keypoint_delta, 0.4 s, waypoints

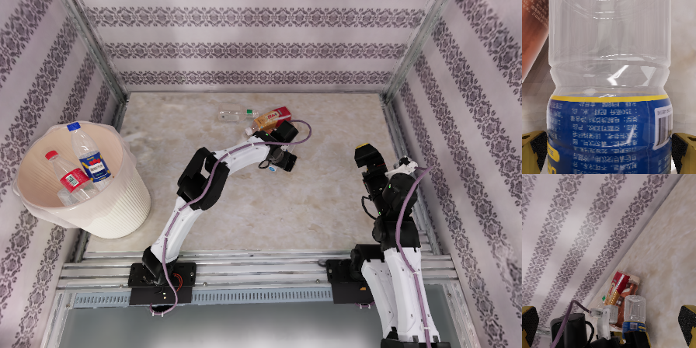R 311 687 446, -8 18 98, 51 85 -11, 93. L 82 921 589, 19 90 40, 89 2 -46, 80. Camera 950, 2 87 49, 100 -2 0

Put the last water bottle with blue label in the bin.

R500500500499500500500500500 L503515505466495526544497485
